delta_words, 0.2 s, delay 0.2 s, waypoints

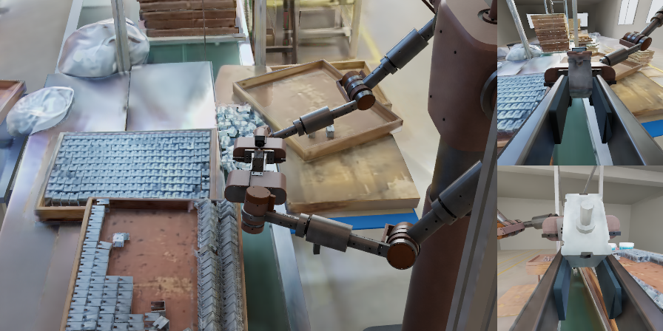R 26 1108 1518, -4 -27 -96, -100 -1 4, 20. L 25 1085 1490, 6 15 99, 100 3 -6, 20. Camera 1312, 0 59 81, 100 0 0

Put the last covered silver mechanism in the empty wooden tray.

R tipaway 0 close 20 L left 1 near 1 tipaway 0 open 11
